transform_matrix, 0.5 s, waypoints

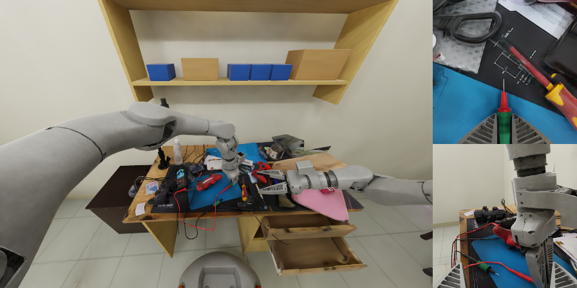R 418 -185 174, 21 92 -34, 97 -23 0, 93. L 528 -80 21, 12 -16 -98, -79 -62 0, 12. Base. Camera 58 25 647, 82 -1 -58, 0 -100 0
right matrix: 0.080 0.973 0.215 0.418 0.331 -0.229 0.915 -0.185 0.940 -0.003 -0.340 0.174; gripper: 0.093
left matrix: 0.604 -0.787 0.122 0.528 -0.771 -0.617 -0.161 -0.080 0.202 0.004 -0.979 0.021; gripper: 0.012
base: 0.000 0.000 0.000

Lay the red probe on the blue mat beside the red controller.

right matrix: 0.080 0.973 0.215 0.417 0.331 -0.229 0.915 -0.184 0.940 -0.003 -0.340 0.174; gripper: 0.095
left matrix: 0.604 -0.787 0.124 0.528 -0.771 -0.616 -0.161 -0.081 0.203 0.002 -0.979 0.021; gripper: 0.026
